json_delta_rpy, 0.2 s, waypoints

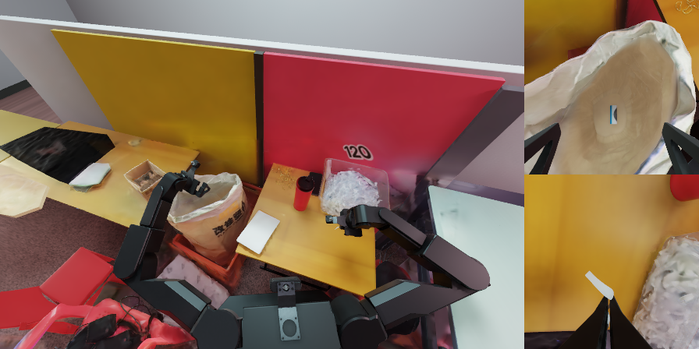R 323 -281 135, 25 9 -96, 96 -15 23, 2. L 564 332 177, 50 -38 -78, -60 -80 0, 99. Camera -68 70 942, 66 -3 -75, -6 -100 -1

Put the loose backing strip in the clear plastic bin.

{"right": {"position": {"x": 49.9, "y": -17.7, "z": 45.6}, "rotation": {"roll": 5.0, "pitch": -2.0, "yaw": -7.9}, "grip": 0.00}, "left": {"grip": 1.00}}
